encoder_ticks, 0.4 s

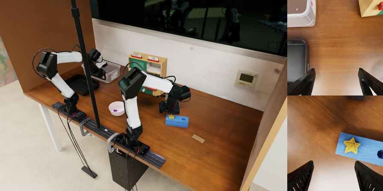R joints -29 85 54 -54 -23 -62, 264 -319 108, 28 29 -92, 59 -81 -8, 70. L joints 0 66 50 -43 -1 -1, 289 247 163, 50 0 -87, 0 -100 0, 70. Camera -598 -742 901, 67 47 -57, 57 -82 -1
1719,3012,2667,1437,1789,1339,70,2053,2804,2612,1558,2038,2042,70

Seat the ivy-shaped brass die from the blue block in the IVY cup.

1737,3040,2721,1449,1875,1451,69,2053,2804,2612,1558,2038,2041,69
